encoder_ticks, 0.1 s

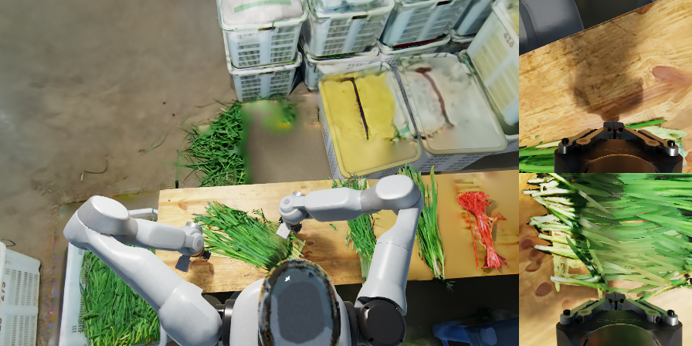R joints -154 -69 86 100 0 -20 -54, 352 -41 10, 1 -1 -100, 50 87 0, 0. L joints -54 -41 144 -120 58 -14 22, 230 313 8, -3 -1 -100, 31 95 -2, 0. Camera 22 51 1371, 40 3 -92, 2 -100 -2
300,1263,3026,3186,2050,1820,1435,0,1428,1587,3687,682,2702,1889,2296,0

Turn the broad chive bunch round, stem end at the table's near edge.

299,1278,3019,3229,2087,1741,1465,0,1425,1561,3680,716,2752,1858,2250,0
